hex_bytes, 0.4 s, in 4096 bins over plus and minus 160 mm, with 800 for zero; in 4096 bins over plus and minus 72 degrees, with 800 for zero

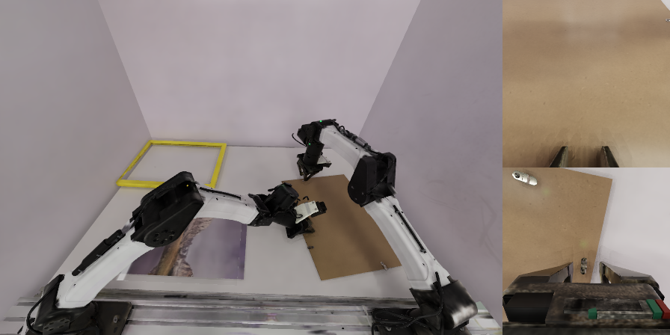R 242 557 589, -3 100 6, -32 -7 94, 29. L 213 575 352, 82 57 5, 6 1 -100, 26. Camera 590, 1 66 76, 100 -1 0

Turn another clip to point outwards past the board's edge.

8057E382880C7FE800AAC800800800800800800B8F
